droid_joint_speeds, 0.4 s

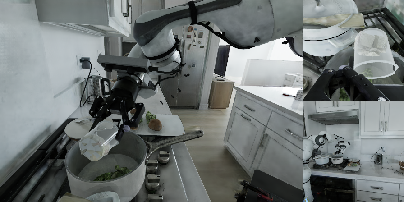R joints 15 16 8 -97 54 102 69, 501 425 205, -35 75 -56, 91 42 1, 63. Camera 225 584 408, 61 -71 -35, -75 -66 5

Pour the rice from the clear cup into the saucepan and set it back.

[-0.19, 0.21, 0.08, -0.11, 0.59, -0.28, -0.40, 0.29]
